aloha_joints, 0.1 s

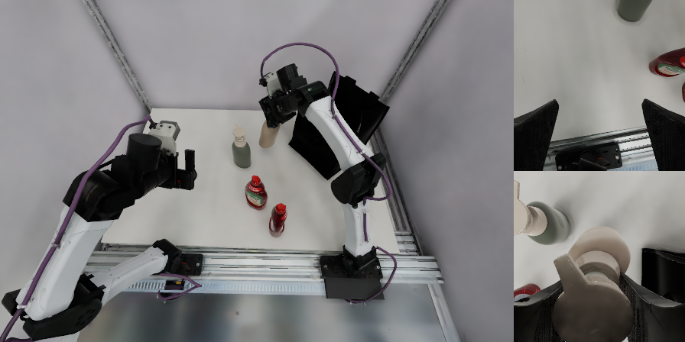R joints 29 124 135 -60 -7 -8, 458 -38 253, 52 42 -75, 63 -78 0, 48. L joints -31 53 80 -68 -17 -13, 199 235 323, 76 -13 -63, -18 -98 -1, 86. Camera -119 11 855, 51 1 -86, 2 -100 0
[-0.543, 0.924, 1.391, -1.193, -0.294, -0.225, 1.00, 0.502, 2.162, 2.351, -1.044, -0.117, -0.137, 0.55]

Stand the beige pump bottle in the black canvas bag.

[-0.543, 0.924, 1.391, -1.193, -0.294, -0.225, 1.00, 0.503, 2.172, 2.347, -1.041, -0.115, -0.133, 0.06]
